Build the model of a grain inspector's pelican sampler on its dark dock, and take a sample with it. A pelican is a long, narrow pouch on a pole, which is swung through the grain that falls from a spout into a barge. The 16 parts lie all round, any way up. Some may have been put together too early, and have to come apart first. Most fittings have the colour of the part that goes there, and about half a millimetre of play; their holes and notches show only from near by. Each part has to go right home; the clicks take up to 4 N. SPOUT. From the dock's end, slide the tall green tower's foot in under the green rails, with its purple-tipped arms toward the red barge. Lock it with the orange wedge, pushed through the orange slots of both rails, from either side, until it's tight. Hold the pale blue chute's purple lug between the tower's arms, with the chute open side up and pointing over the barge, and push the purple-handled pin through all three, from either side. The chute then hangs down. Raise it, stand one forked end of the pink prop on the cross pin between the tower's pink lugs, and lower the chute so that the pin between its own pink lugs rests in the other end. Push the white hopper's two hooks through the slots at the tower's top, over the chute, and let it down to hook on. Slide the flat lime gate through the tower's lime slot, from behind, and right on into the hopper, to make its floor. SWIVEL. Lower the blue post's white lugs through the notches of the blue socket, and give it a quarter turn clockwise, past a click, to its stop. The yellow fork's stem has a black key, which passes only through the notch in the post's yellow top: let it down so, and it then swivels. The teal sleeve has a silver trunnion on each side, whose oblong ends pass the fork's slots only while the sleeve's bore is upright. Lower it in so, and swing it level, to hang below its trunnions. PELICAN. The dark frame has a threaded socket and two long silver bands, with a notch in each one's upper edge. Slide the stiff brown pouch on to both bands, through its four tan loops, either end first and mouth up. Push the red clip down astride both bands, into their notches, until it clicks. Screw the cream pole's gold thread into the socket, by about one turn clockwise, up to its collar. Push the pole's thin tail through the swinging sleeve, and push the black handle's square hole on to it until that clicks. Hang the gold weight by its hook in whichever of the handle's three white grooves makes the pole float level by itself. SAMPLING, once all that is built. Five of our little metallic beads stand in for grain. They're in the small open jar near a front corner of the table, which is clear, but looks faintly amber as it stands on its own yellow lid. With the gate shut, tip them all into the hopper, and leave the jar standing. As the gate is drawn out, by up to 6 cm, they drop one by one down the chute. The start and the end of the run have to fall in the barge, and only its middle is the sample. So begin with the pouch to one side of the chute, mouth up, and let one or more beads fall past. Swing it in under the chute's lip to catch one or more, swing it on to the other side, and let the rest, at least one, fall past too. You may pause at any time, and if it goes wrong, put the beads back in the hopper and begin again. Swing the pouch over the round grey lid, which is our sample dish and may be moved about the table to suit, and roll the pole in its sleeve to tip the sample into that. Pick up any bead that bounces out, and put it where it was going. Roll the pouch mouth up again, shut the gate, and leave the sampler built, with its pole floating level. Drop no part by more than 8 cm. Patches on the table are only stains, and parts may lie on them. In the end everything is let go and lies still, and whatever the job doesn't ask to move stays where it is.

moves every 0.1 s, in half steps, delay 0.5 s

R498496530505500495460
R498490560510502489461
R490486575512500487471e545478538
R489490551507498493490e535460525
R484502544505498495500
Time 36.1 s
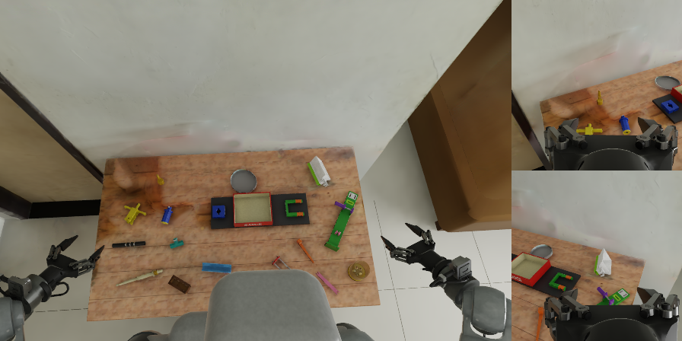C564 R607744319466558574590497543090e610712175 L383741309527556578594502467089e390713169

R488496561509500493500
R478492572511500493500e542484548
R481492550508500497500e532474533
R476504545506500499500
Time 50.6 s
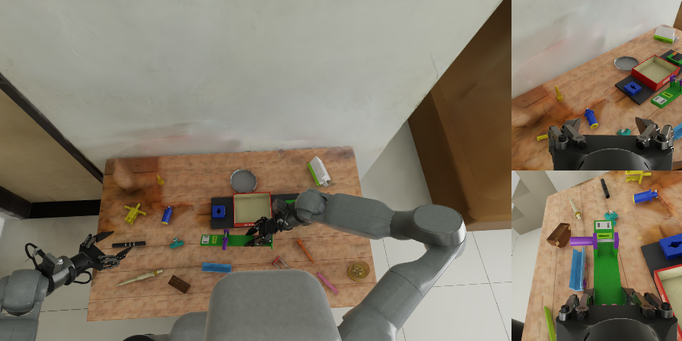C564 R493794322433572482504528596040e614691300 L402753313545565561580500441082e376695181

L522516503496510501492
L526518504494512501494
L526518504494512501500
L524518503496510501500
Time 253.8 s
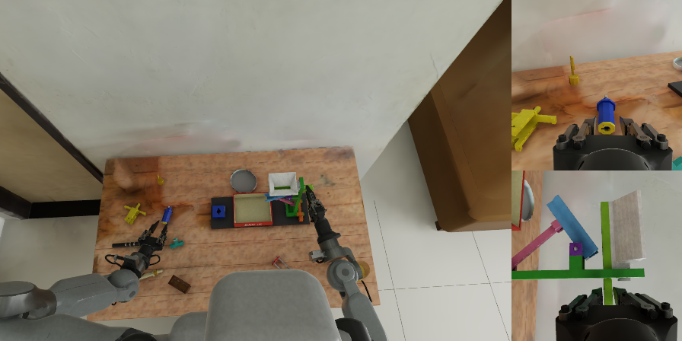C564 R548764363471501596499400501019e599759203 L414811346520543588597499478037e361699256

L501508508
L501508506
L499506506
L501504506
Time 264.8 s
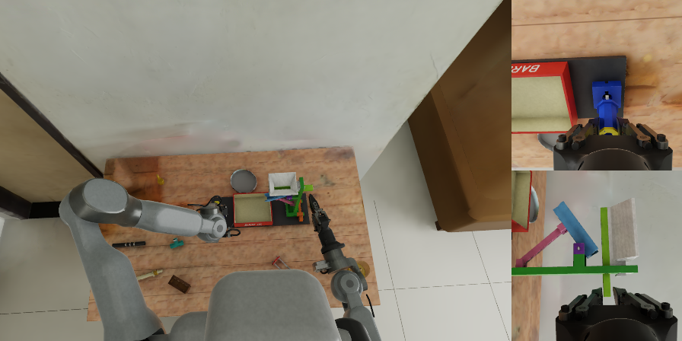C564 R550764355471501596499400501019e591757192 L466802358498587550400500496026e410672311

L500508500
L500510498500498498490
L500506498
L500504498
L500504500
L500506500
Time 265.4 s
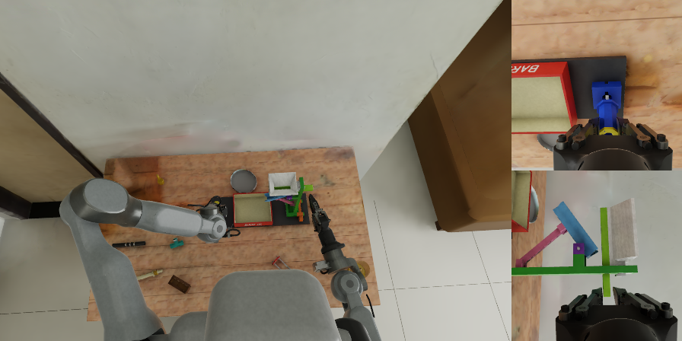C564 R550764355471501596499400501019e591757192 L466803358498586550400501496026e410673311

L500506500
hold
hold
hold
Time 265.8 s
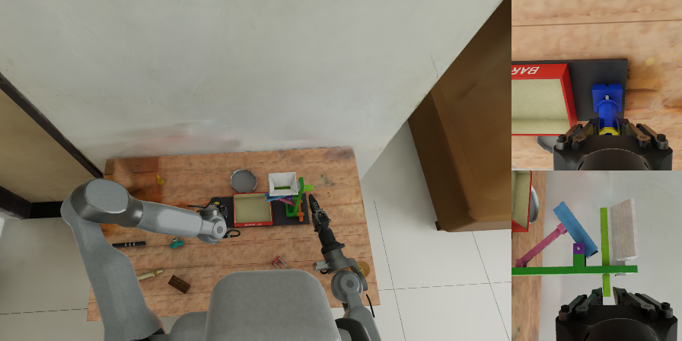C564 R550764355471501596499400501019e591757192 L466804358499586550400501495026e410674311

hold
L500504500
L500508500
L500510500
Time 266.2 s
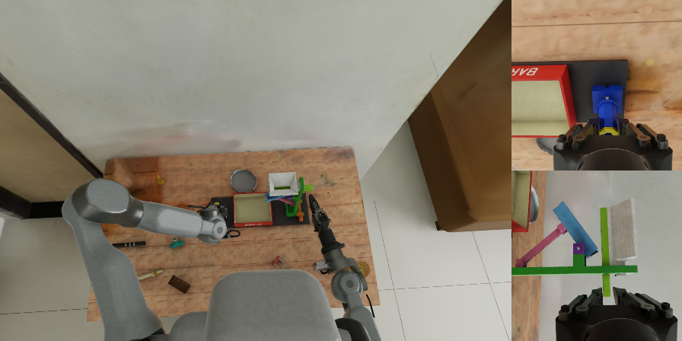C564 R550764355471501596499400501019e591757192 L466805358499586550400501495026e411675312

L500506500502498502490
L500506500
L500508500
L500510502e492516499
L500508500e490514499
L500500500
hold
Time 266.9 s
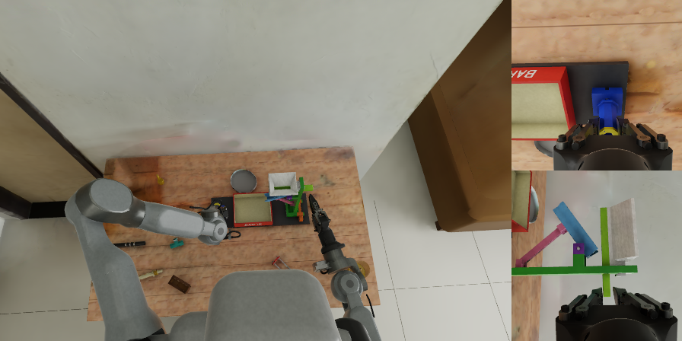C564 R550764355471501596499400501019e591757192 L466806358498586551400501494026e411676312

hold
hold
L500500500500514500490
L500502500500530500490
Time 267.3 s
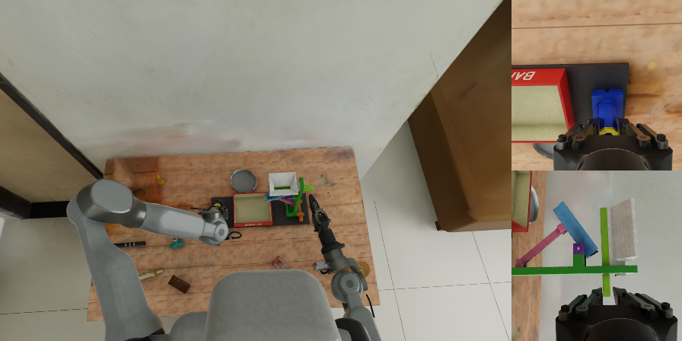C564 R550764355471501596499400501019e591757192 L466808358497586551400500494026e411678312

L500502500500536500490
L500500500498536500490
L500500500498534500490
L500500500500534500490
L500502498500536500490
L500502498500536500490
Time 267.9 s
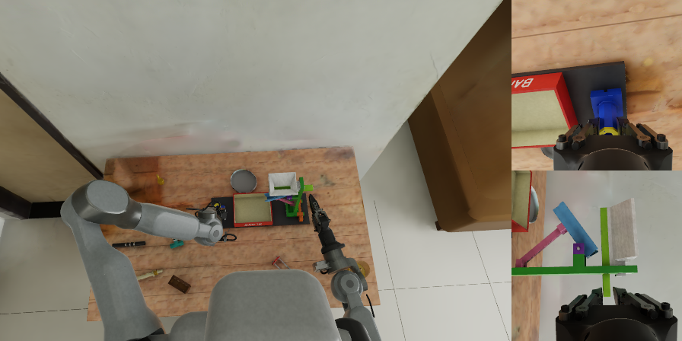C564 R550764355471501596499400501019e591757192 L467808358504586551400500508026e409676311

L500500500500534500490
L500502500500534500490
L500502500500534500490
L498502500500534500490
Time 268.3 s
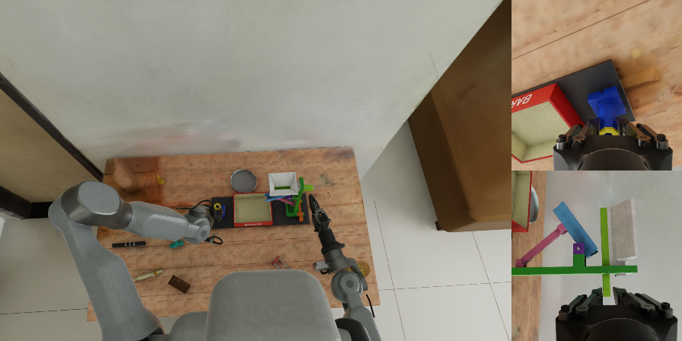C564 R550764355471501596499400501019e591757192 L467808358517586548406500533026e406671308

L498502500500534500490
L500502500500534500490
L500500500500536500490
L500500500500536502490
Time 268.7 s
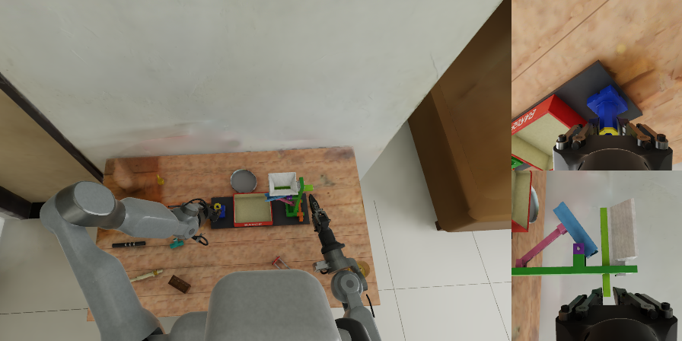C564 R550764355471501596499400501019e591757192 L467808358529586542417500556026e405668307

L500502500500534502490
L500500500500534500490e502504502
L498500500500534500490e501508504
L500502500500534500490
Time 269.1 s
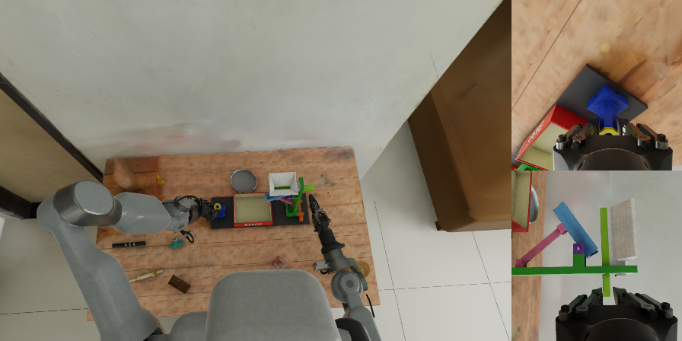C564 R550764355471501596499400501019e591757192 L468808358539586534434500575026e405666306

L500502500500534500490
L500502500500534500490
L500502500500536500490
L500502500500536500490
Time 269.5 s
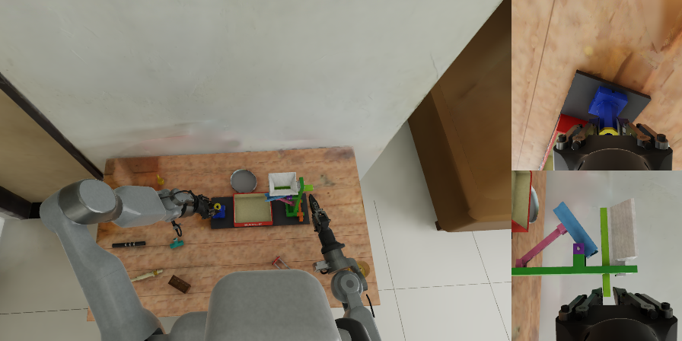C564 R550764355471501596499400501019e591757192 L468807357546586522456500590026e407666307

L500500500500534500490
L500500500500534500490
L500502502500520500490
L500500500500500500490
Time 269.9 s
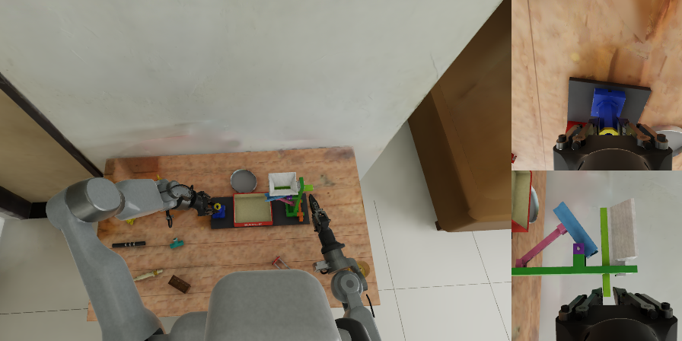C564 R550764355471501596499400501019e591757192 L468807357550586510480500598026e409667309

L500500500500500500490
L500498500
hold
hold
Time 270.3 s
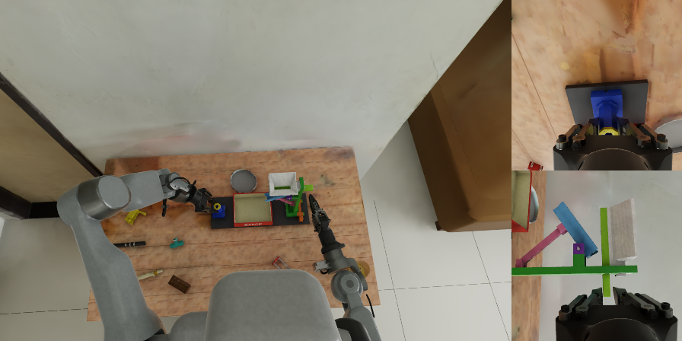C564 R550764355471501596499400501019e591757192 L468807357551586498503500600026e412670311

hold
L500498500500500500514
L500498500500500500508
L500498500500500500506
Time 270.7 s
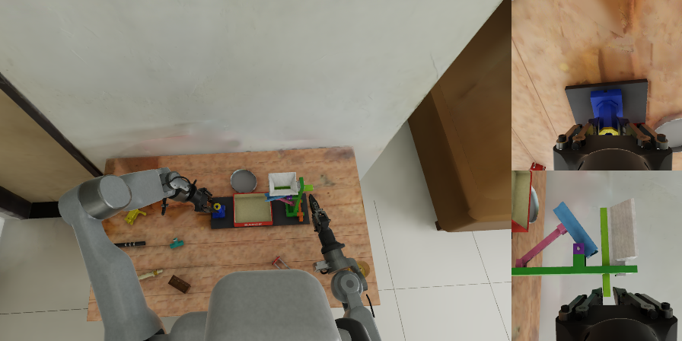C564 R550764355471501596499400501019e591757192 L468807357551586497504501600026e412670311

hold
hold
hold
hold
hold
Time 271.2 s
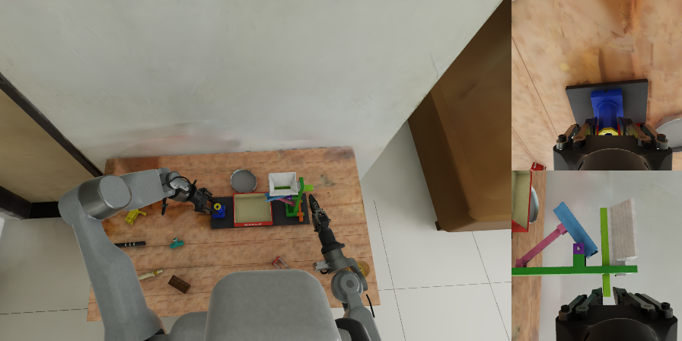C564 R550764355471501596499400501019e591757192 L468807357551586497504501600034e412670311

L490484499
L480466499
L465450503
L457444502500496500500
L460466501502492498500
L468490498502488498500
L471504490498488498500
L471500494498488500500
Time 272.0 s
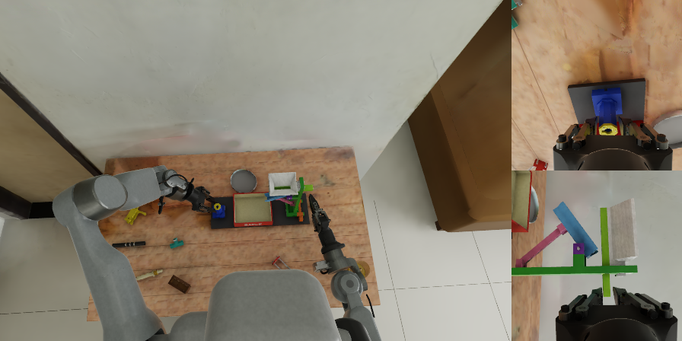C564 R550764355471501596499400501019e591757192 L465803357551586497504501600034e410667309

L470500498500486500500
L472500498502486498500
L480502495500492498500
L480502495500492498500
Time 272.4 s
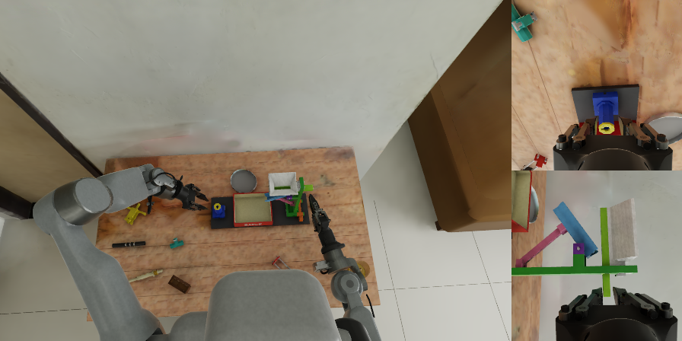C564 R550764355471501596499400501019e591757192 L458797357552585501499500600034e405662304

L476502499500488498500
L468504496500486498500
L470504496500488500500
L472502496500488500500
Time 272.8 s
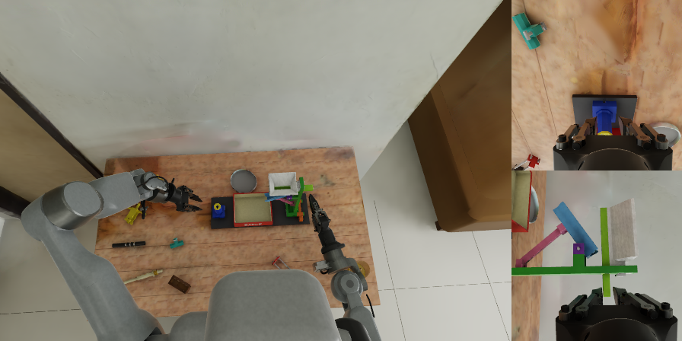C564 R550764355471501596499400501019e591757192 L452797357552585506490499599034e401661302

L472502496500486498500
L480502497500490498500
L480504497500492500500
L476502499500490498500
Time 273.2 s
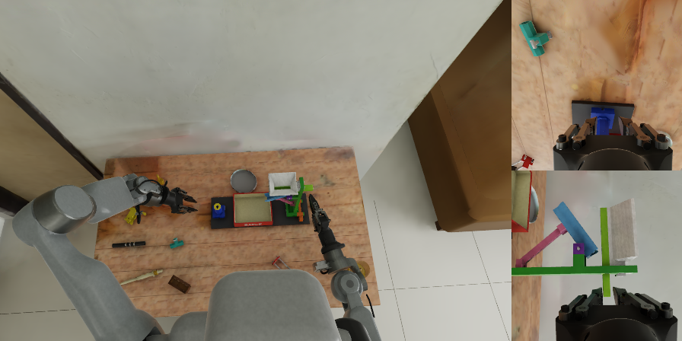C564 R550764355471501596499400501019e591757192 L447798356552585510482499598034e397661299

L470502496500486498500
L470504496500486498500
L472502496500486498500
L468504496500486500500
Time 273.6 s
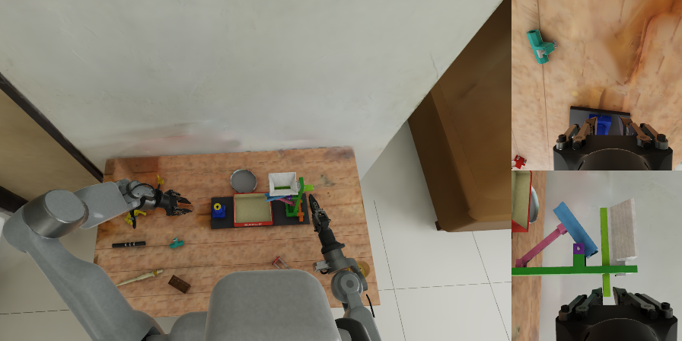C564 R550764355471501596499400501019e591757192 L442798356552584515475499597034e394661296

L480502497500492500500
L482502498500492498500
L476502499502488498500
L470502496500486498500
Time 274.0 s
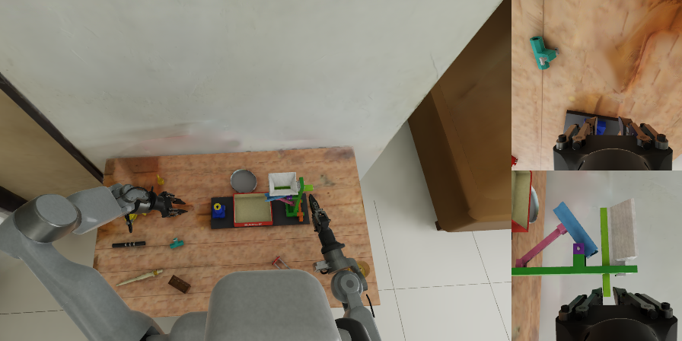C564 R550764355471501596499400501019e591757192 L437799355552583519467498594034e391661294

L473502494500488498500
L470502498500488498500
L470504496500486498500
L482502498500490500500
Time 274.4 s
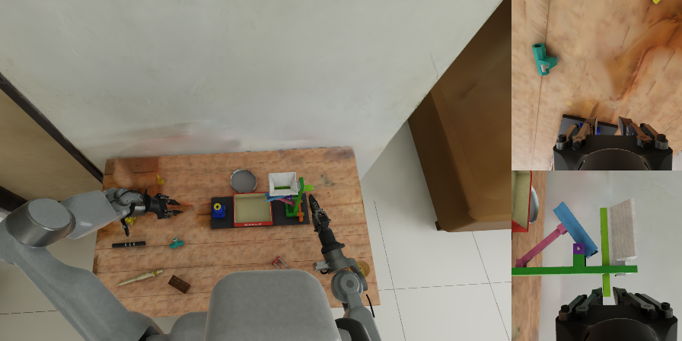C564 R550764355471501596499400501019e591757192 L432799355550583524460498592034e388661291

L482502496500492500500
L476502499502490498500
L468504498500486498500
L470504496500486498500
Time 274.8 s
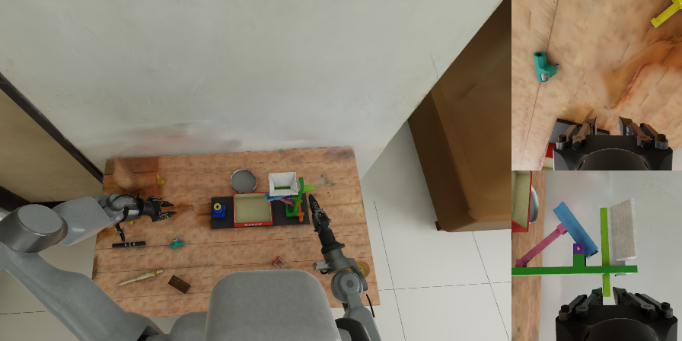C564 R550764355471501596499400501019e591757192 L426800354549582529452498588034e385662288

L472502498500486498500
L470504496500486498500
L480502497500492500500
L480502497500492500500
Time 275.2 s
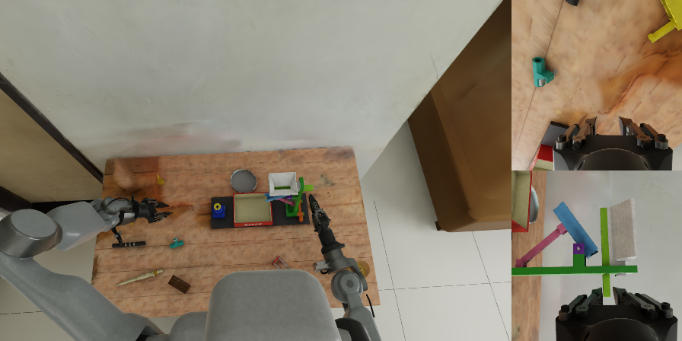C564 R550764355471501596499400501019e591757192 L421800354547582532446498584034e382662285

L476502499500490498500
L470504496500486498500
L468504496502486500500
L470502496502486500500
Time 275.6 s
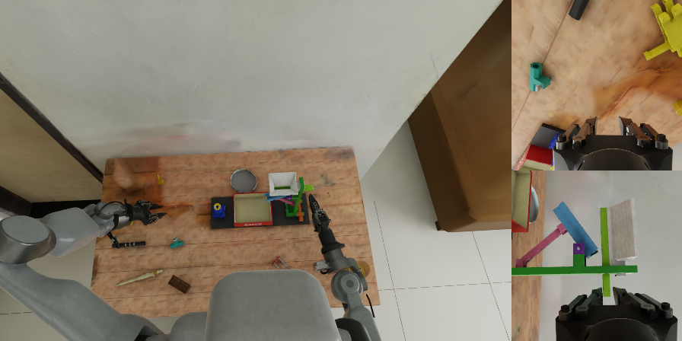C564 R550764355471501596499400501019e591757192 L416801353545581537439498579034e379663282

L470504496500488498500
L482502498500492498500e486508482
L480502499500492498500e486506482
L476500499500488498500
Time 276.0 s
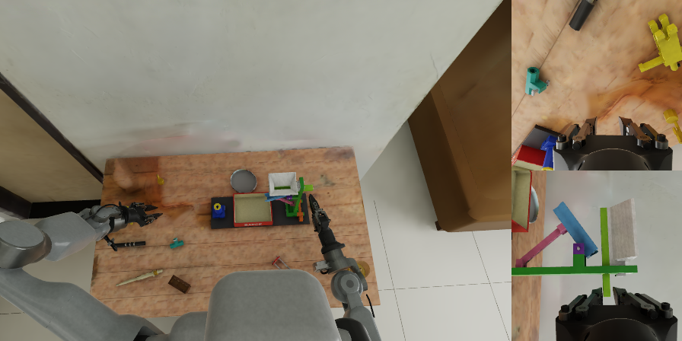C564 R550764355471501596499400501019e591757192 L411801353543581541433498574034e377663279

L470502500500486498500
L468504498500486500500
L468504496500488500500
L468502498502488498500
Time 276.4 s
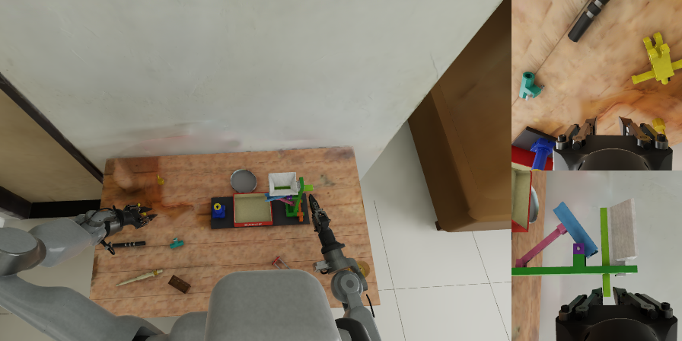C564 R550764355471501596499400501019e591757192 L406802352540580544428498569034e375664276

L480502497500492498500
L480502499500490500500
L474500500502488500500
L470504496500486498500
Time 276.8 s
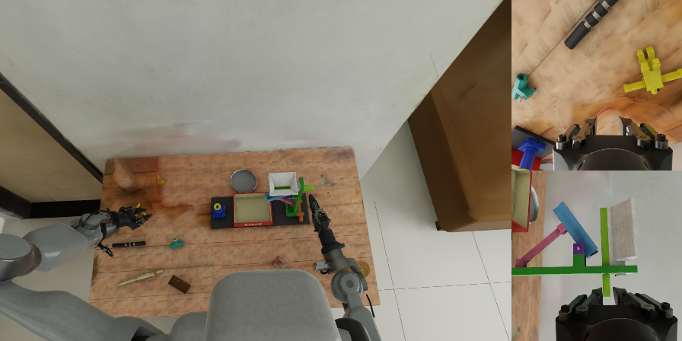C564 R550764355471501596499400501019e591757192 L400802352537580548422499563034e373665272

L471504494500488498500
L472502498500488498500
L472502498500488498500
L476502499502490500500
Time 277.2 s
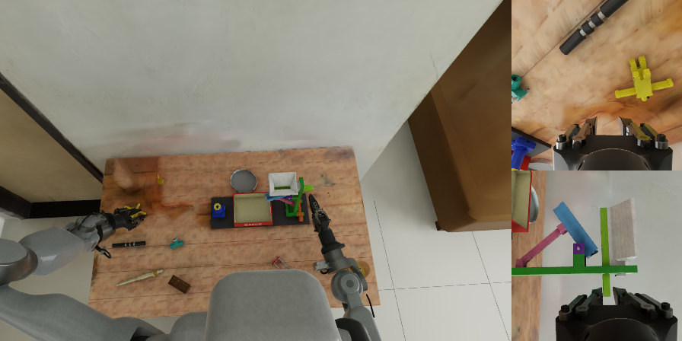C564 R550764355471501596499400501019e591757192 L395802352534579551418498557034e371666270

L478502499502492500500
L482502498500492498500
L484500500500492498500
L484500500500494500500
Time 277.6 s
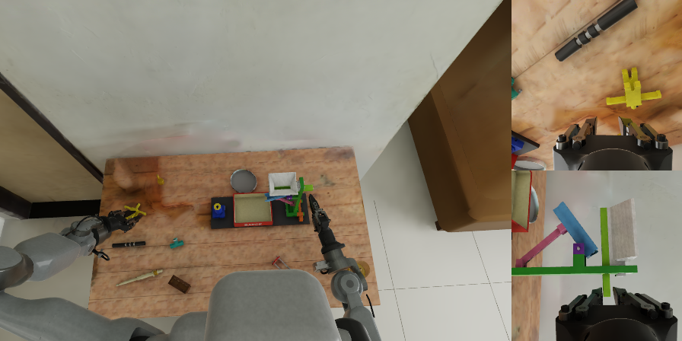C564 R550764355471501596499400501019e591757192 L390803351531579554413500550034e369667267

L484502500500494500500
L484502498
L486502498500494500500
L488502500
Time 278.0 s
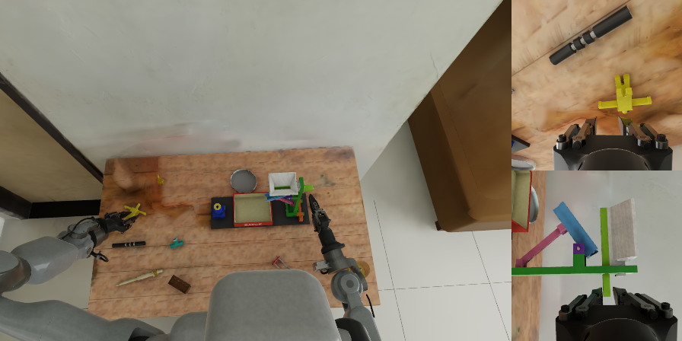C564 R550764355471501596499400501019e591757192 L386803350528578556411500545034e368668265

L490502499500494500500
L488502498
L488502496500496498500
L488502498500494498500
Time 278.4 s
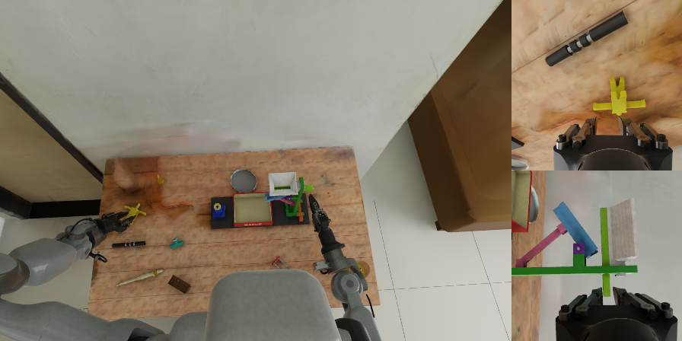C564 R550764355471501596499400501019e591757192 L384803350526578557409500542034e368668264

L488502498
L490500501500496500500
L488500498500494500500
L486500498
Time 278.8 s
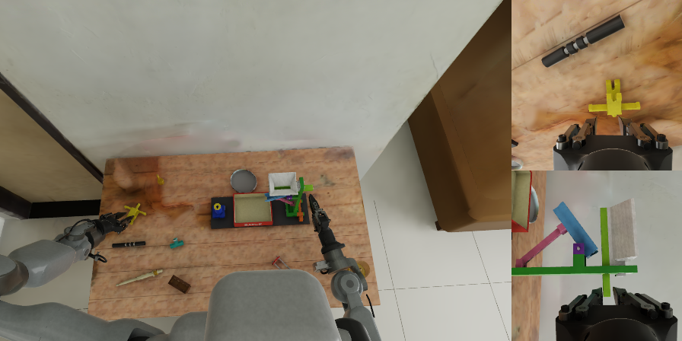C564 R550764355471501596499400501019e591757192 L382804350524578558408500539034e367668263

L492502499
hold
hold
hold
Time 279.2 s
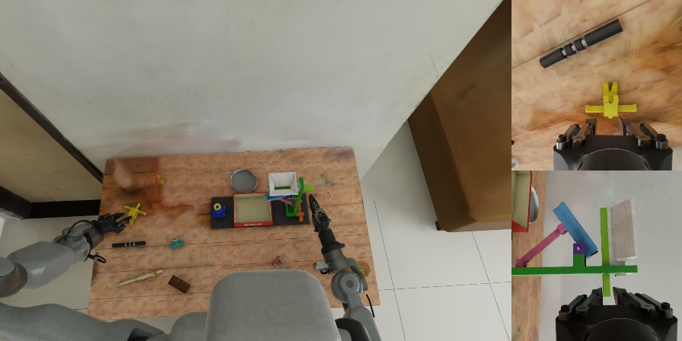C564 R550764355471501596499400501019e591757192 L380804350523577559407500536034e367669262

hold
L501510504
L503518506
L503520508
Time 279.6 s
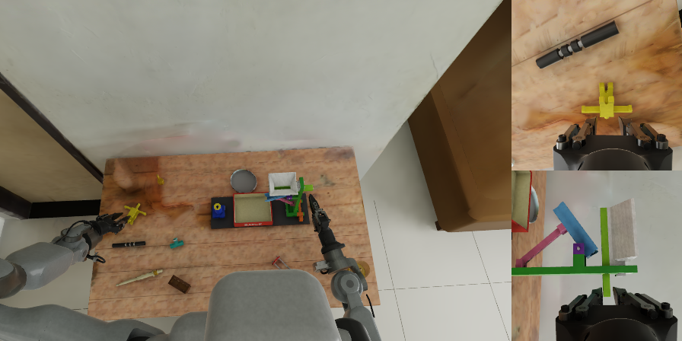C564 R550764355471501596499400501019e591757192 L379804350522577559406500535034e367669262

L503518508
L503516510
L503514508
L501510508
L501508508
L501508508
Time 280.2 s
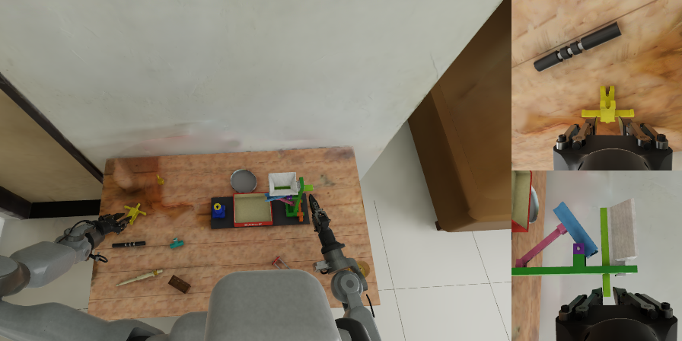C564 R550764355471501596499400501019e591757192 L379807351522578559406501534034e367671264

L503506508
L503506508
L503506508
L501508508
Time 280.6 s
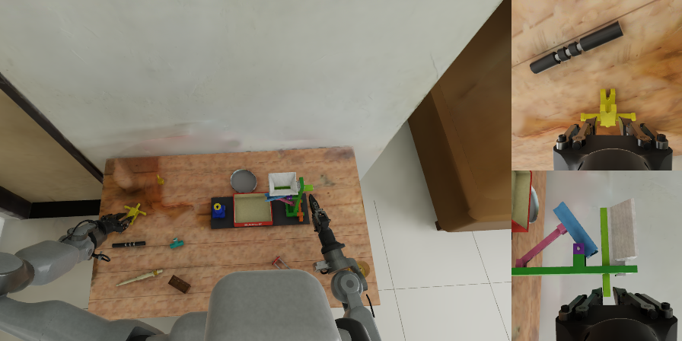C564 R550764355471501596499400501019e591757192 L380810352522578559406501534034e367674266

L501506508
L501506508
L501504506
L501504506
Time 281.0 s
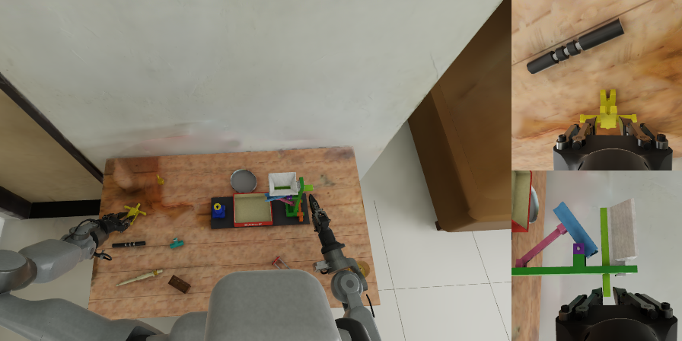C564 R550764355471501596499400501019e591757192 L380811353522578559406501534034e367675267

L503506508
L503506508
L503506508
L501504506
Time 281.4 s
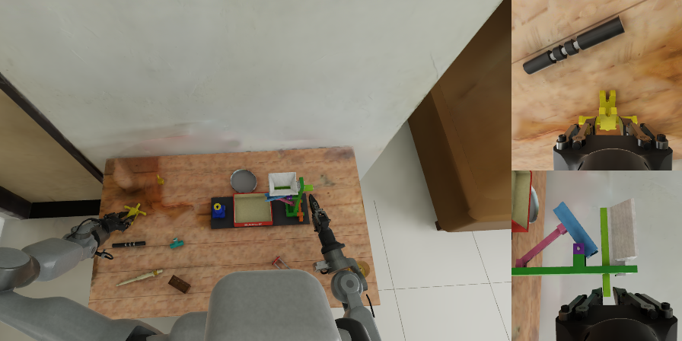C564 R550764355471501596499400501019e591757192 L381813354522578559406501534034e367677269

L501500504
hold
hold
hold
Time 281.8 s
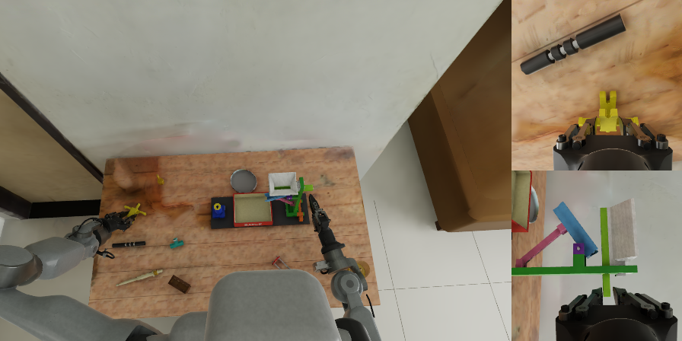C564 R550764355471501596499400501019e591757192 L381814355522578559406501534034e368678270

L499500504502498502466
L499500504502498502466
L504500501500500500477
L502500500500500500479
L500500500500500500479
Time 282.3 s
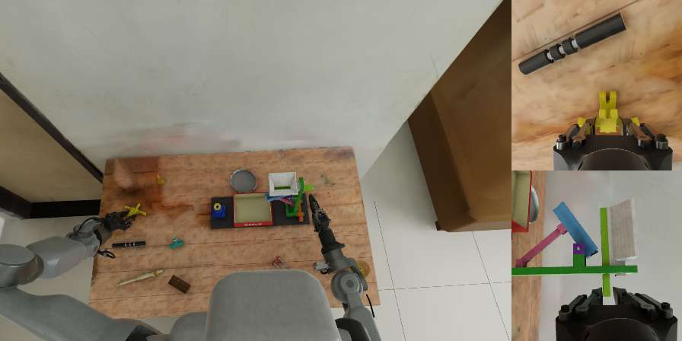C564 R550764355471501596499400501019e591757192 L381815356522578559406501534034e368678271

L500500500500500500479
hold
hold
L506472501498496498490
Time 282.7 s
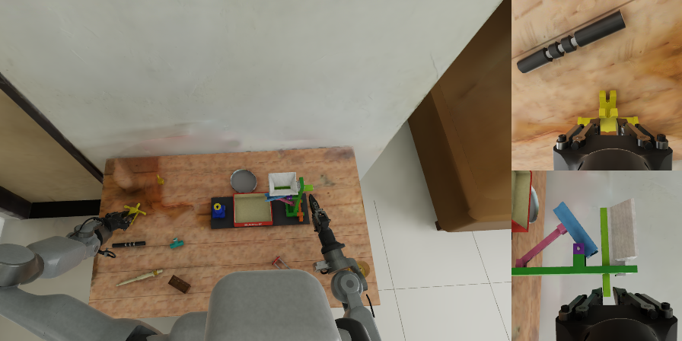C564 R550764355471501596499400501019e591757192 L381815356521577560406500534022e368677271

L512442502495492495490
L522448505493490493490
L528472502489488490490
L531490496487486490490
L528488502489488492490
L530488504489488492490
L530488504489488490490
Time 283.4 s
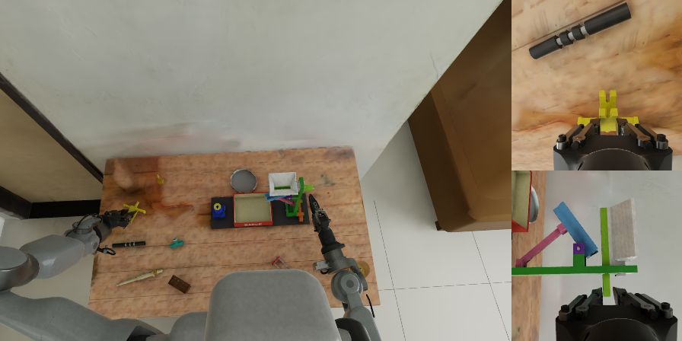C564 R550764355471501596499400501019e591757192 L382808357520579558405503530022e368673268

L532488502489488490490
L526490504491488493490
L528488504491488493490
L528490502489488490490
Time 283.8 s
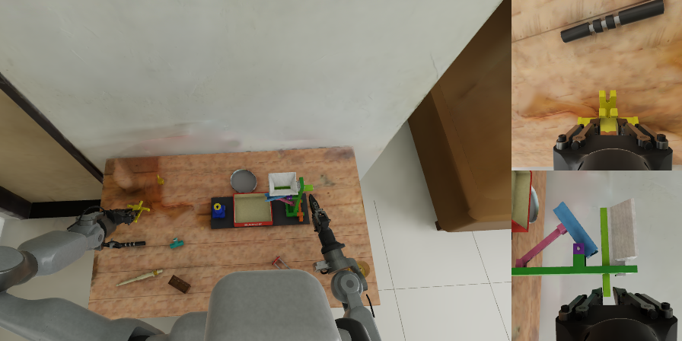C564 R550764355471501596499400501019e591757192 L388806356520583553403511520022e369670268

L532488504487488490490
L526490504489488492490
L526490504491488493490
L528492502489486490490
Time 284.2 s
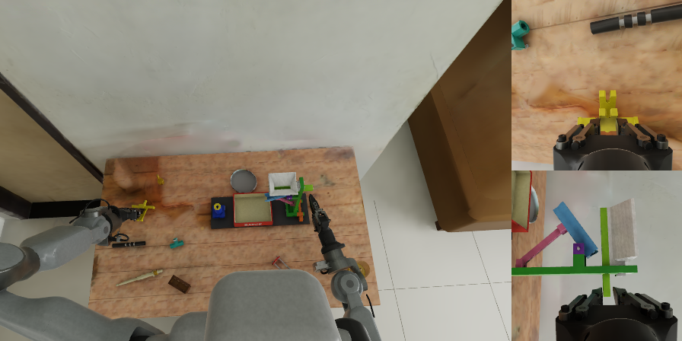C564 R550764355471501596499400501019e591757192 L393804356520585548402518509022e370668269

L532490504487488490490
L526492502489490492490
L522492503491488493490
L524492501489486490490
